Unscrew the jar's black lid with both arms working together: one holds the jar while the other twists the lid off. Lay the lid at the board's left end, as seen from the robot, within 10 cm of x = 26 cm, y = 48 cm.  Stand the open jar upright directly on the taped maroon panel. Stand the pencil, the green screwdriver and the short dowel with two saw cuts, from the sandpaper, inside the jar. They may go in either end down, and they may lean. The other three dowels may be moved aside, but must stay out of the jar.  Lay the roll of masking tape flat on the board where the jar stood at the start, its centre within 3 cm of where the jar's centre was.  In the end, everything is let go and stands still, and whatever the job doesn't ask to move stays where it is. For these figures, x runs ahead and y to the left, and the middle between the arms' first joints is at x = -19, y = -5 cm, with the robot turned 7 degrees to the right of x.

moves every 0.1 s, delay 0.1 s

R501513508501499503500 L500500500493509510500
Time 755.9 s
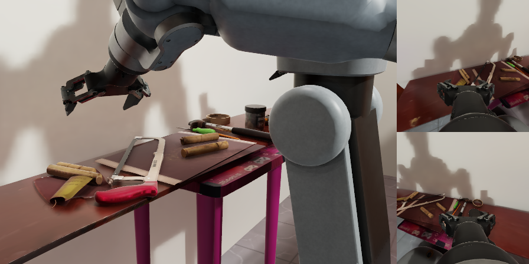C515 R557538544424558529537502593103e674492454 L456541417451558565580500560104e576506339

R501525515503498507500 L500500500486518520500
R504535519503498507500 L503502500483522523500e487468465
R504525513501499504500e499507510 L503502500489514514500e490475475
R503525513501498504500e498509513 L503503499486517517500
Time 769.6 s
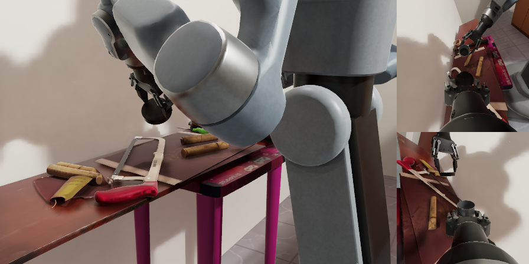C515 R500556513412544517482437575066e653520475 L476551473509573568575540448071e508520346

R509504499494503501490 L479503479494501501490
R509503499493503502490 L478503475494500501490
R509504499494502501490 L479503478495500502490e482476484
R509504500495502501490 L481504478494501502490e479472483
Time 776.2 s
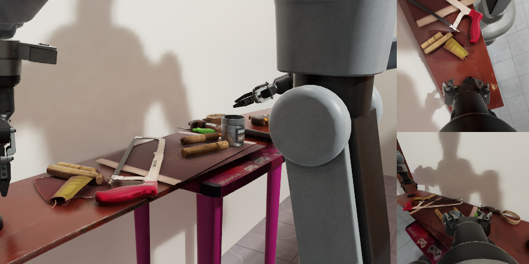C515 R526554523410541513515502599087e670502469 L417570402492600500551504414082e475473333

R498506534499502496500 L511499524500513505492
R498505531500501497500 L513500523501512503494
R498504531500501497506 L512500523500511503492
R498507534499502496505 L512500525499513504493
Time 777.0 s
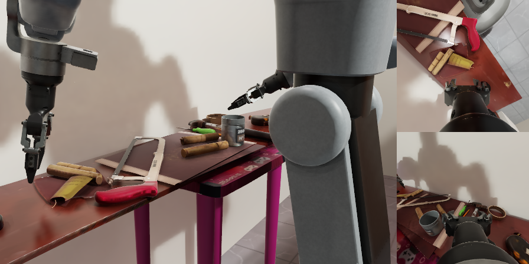C515 R525561547416552516520502598091e663510484 L424570419482598503520507402065e473478337

R498505531499501497505 L512500521500511504491
R499506534499502496505 L512500524499513505493e494504509
R498504531500502496500 L513500522500511503495e494503509
R498505529499501496500 L511499523500511503492
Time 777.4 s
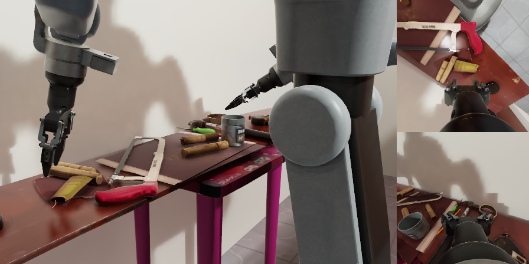C515 R524563560419556518523502597096e658513493 L428570427477597505503506400056e472480340

R497506533499501496500 L511499524500513504493
R498504531500502497500 L513500522500511503494
R498505529499502497505e493494528 L512500521500511504492
R498507529499501497505e493492532 L512500522499512504493
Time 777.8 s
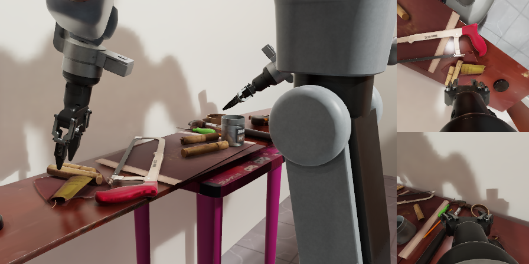C515 R523566571423561519525502597097e653514502 L432570436473596509487505401048e471483343

R500505531500501496500 L512500521500511503495
R499505524499502497500 L509499519500509503492
R498502519 L509499517500509503493e494501510
R498502516500501499500e497492518 L509499517500508503495e494500509
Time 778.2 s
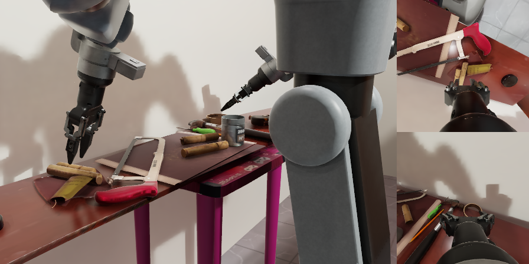C515 R523569580426565520527502596101e650512510 L435570443470595512474504403042e470486346

R499501513500500498500e500489518 L505499512500506503500
R500500511 L505500511500505502495
R499499509499500499500 L504500509500505501495
R499500507 L504499509500504501500
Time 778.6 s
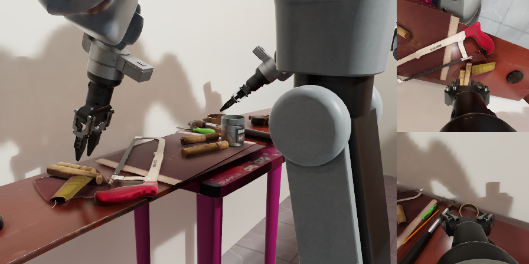C515 R523570586428567520528501596101e649510516 L438570448468594514465502407035e468487349

R498498508 L503499507500503501500
R499499506e502489512 L503499507500503501500
R499499507500501500500e503487514 L502499506500503501500
R500500508 L503500507500503501500e495497505
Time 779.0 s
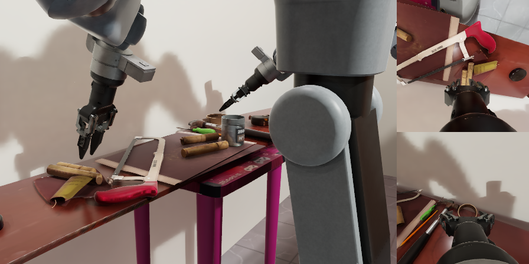C515 R522570588428567520528502596101e648508519 L439570450468594515460501408033e468487350

R498499504 L502500506e495495504
R499498502 L500499503
R499497501e501495505 L499499501
R499497501e501495505
